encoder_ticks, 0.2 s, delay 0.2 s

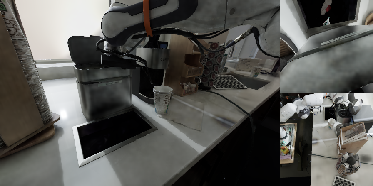R joints 15 58 10 -47 -5 114 35, 778 306 96, 14 13 -98, 23 96 16, 45. Camera 277 484 320, 73 -54 -42, -57 -82 5
2223,2708,2164,1518,1995,3349,2441,45

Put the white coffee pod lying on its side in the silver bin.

2225,2706,2156,1508,1994,3370,2434,62
